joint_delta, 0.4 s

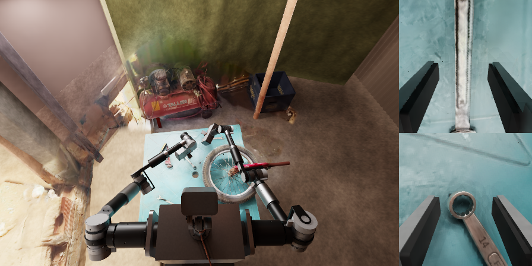R joints 155 -103 -88 -18 10 60 -59, 741 -45 33, 33 34 -88, 88 -46 15, 34. L joints -133 -100 148 -59 -31 92 86, 574 83 33, 0 -1 -100, -64 77 0, 33. Camera -130 6 1438, 55 -1 -84, -1 -100 0

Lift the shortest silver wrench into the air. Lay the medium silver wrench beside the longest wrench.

R515500502546502471497499 L516493486511522488513499
